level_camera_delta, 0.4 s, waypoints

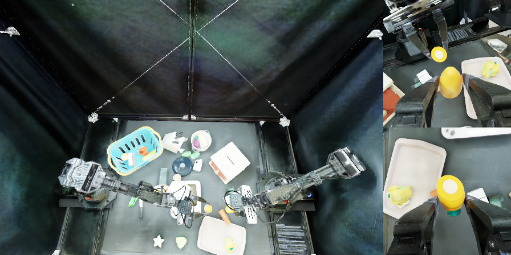R 215 987 72, -50 85 -13, -3 13 99, 33. L 91 952 70, 96 24 -17, -21 15 -96, 31. Camera 1137, 2 90 43, 100 -3 0

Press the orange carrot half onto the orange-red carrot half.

R469507502493510489493 L542496510484497479493
